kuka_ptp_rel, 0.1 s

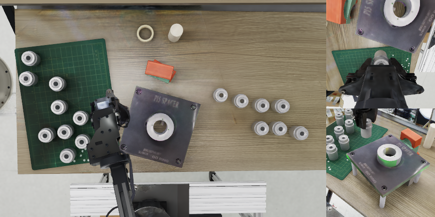R joints 14 -3 20 1 74 100, 267 71 139, -2 -1 -100, -100 -4 2, 32. Camera 311 2 866, -5 -5 -100, -1 -100 5

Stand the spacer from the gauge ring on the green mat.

PTP_REL {A1 1.90, A2 2.46, A3 -1.60, A4 0.26, A5 -0.45, A6 1.09}
GRIP(0.0)
